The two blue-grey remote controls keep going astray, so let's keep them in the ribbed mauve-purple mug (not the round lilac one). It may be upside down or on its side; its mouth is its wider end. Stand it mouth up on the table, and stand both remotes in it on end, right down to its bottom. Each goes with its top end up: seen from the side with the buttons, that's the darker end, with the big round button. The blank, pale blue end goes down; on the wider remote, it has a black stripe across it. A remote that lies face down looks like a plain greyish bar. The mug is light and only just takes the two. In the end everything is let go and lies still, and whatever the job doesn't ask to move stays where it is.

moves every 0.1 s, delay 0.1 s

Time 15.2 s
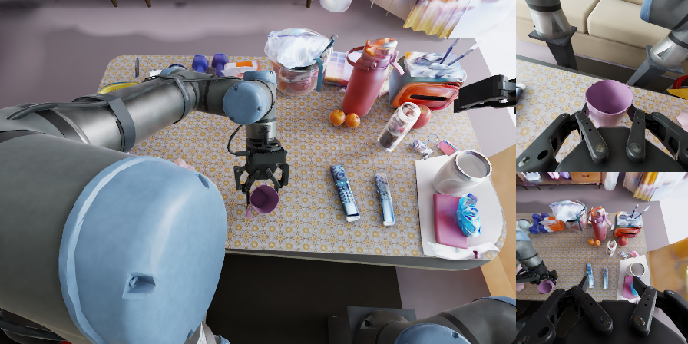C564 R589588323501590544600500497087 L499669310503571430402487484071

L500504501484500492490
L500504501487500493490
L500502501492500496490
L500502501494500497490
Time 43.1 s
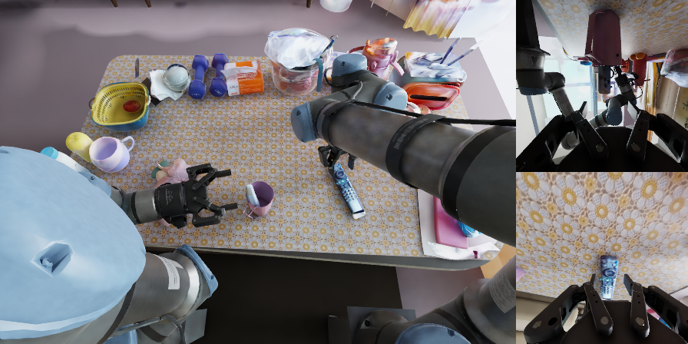C564 R559681339512591460595502533058 L486643311597503523477500597080

R500507500
R500506500
R500505500
R500505499
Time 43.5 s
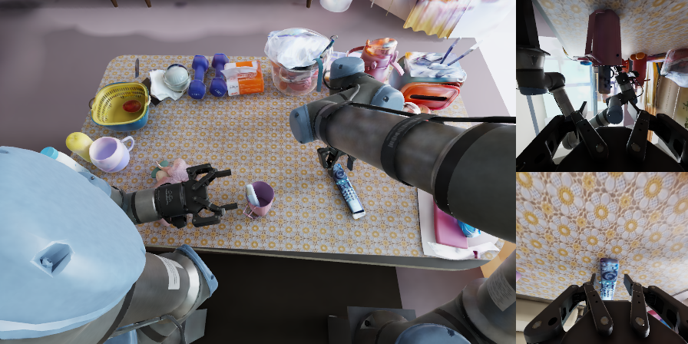C564 R559683340513591460595501533058 L486643311597503523477500597080

R500505499500500499500
R500504499
R500504500
R500504499
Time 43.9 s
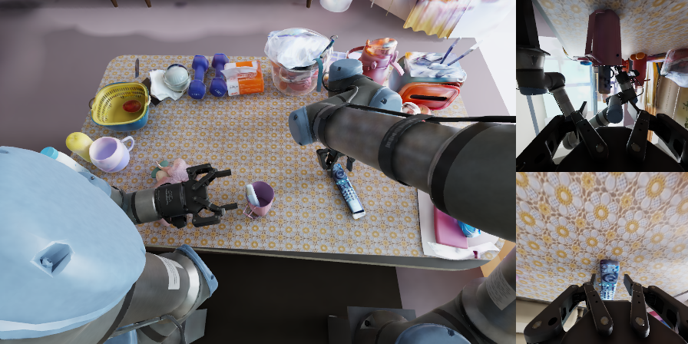C564 R559685339513591460595500533058 L486643311597503523477500597080

R500504499
R501503499
R500503500
R500504500
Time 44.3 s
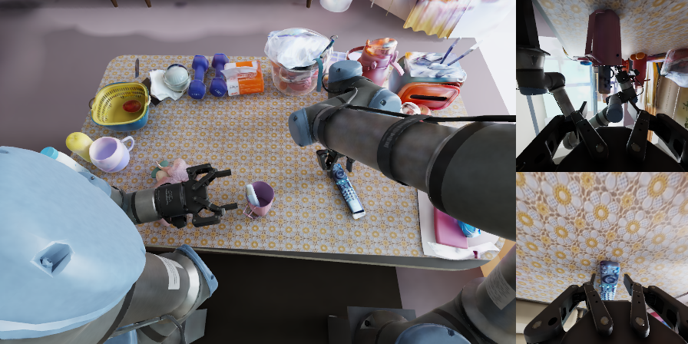C564 R559685339513591460595500533058 L486643311597503523477500597080

R500504499
R501504499
R501504499
R500504500
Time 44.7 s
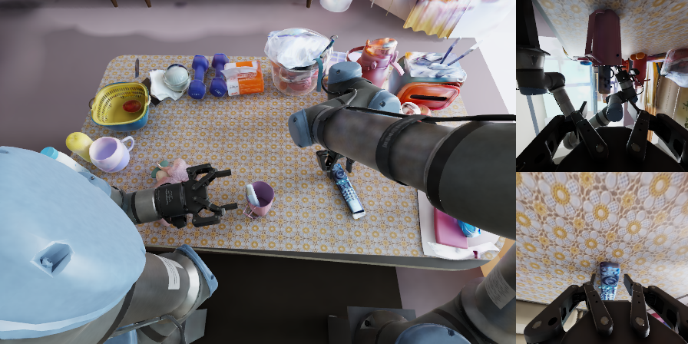C564 R559686339513591460595500533058 L486643311597503523477500597080

R500503500
R500502499500500500460
R500501499500500500460
R500501499500500500460
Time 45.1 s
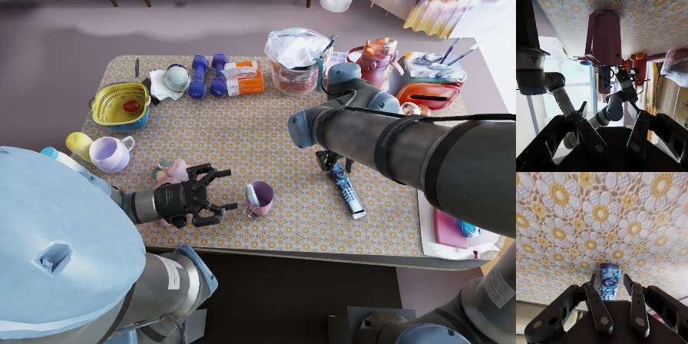C564 R559687339513591460595500533042 L486643311597503523477500597080

R500500500500500500460
R500500500500500500461
R500500500500500500461
R500500500500500500461
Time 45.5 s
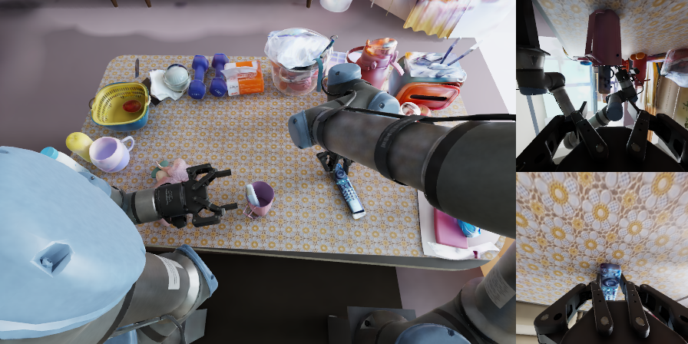C564 R559687339513591460595500533039 L486643311597503523477500597080

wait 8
R500494500
R500488500
R500489500
R500489501501498503490
R500487501502497506490
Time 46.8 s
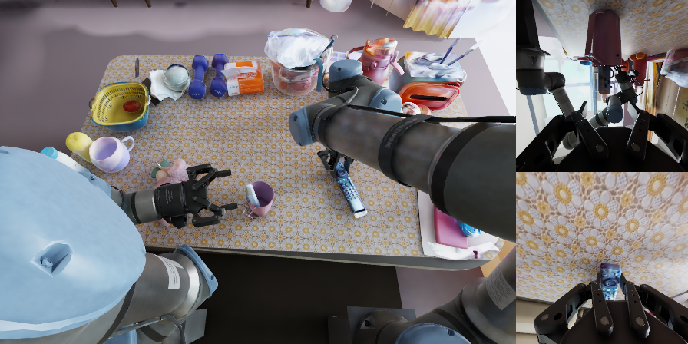C564 R559684339513591460594501533039 L486643311597503523477500597080

R500483501502496509490
R500489500501498506490
R500489500501497507490
R500487500502497508490
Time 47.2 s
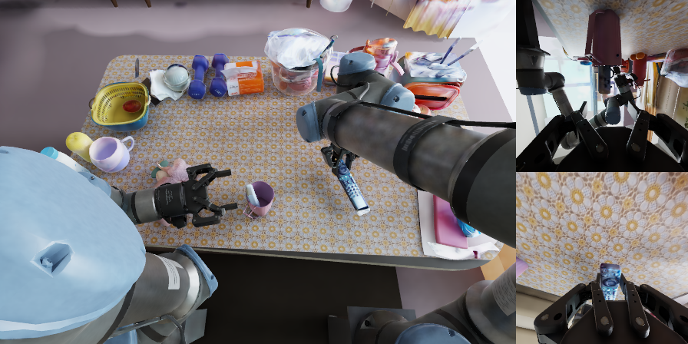C564 R558680339507592462593508537039 L486643311597503523477500597080

R500483500503496511490
R500487500502497508490
R500487500502497508490
R500486500502496508490
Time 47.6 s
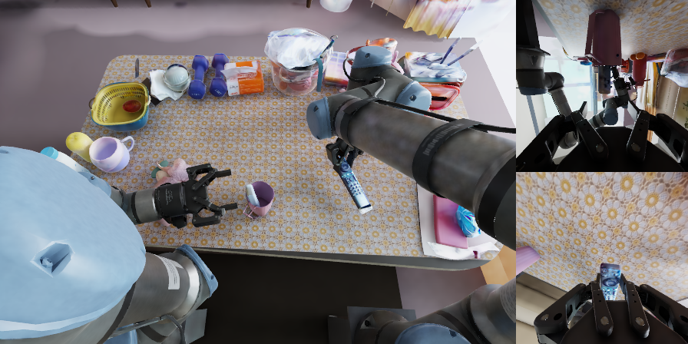C564 R558675339499593464590517541039 L486643311597503523477500597080

R499483500503496511490
R500487500502497508490
R500493500501499504490
R501498500
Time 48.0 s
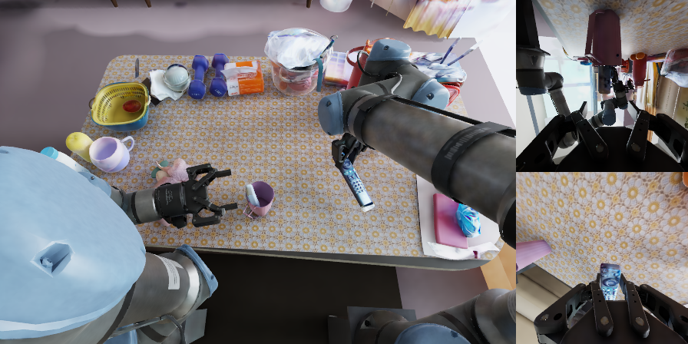C564 R558670339490594466586525545039 L486643311597503523477500597080

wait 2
R496498500501499502490
R484496501503496508490
R467491501507492516490
R451484500511487524490
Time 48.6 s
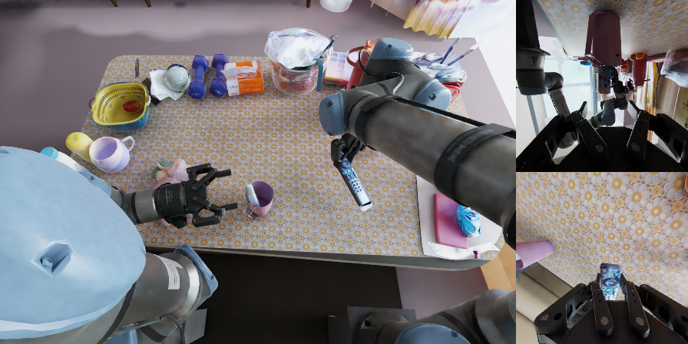C564 R555669340485594468583529548039 L486643311597503523477500597080

R439475498515483530490
R431465495518479535490
R428455490522477537490
R430444483525475539490
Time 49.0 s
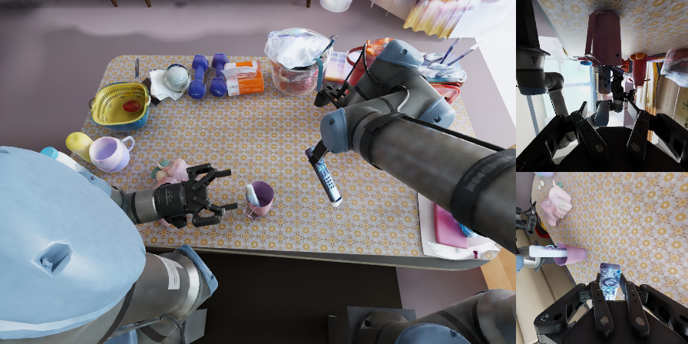C564 R533660339456587479555545571039 L486643311597503523477500597080

R434436476528474539490
R443432469528473538490
R453432463528475535490
R465436461526478532490
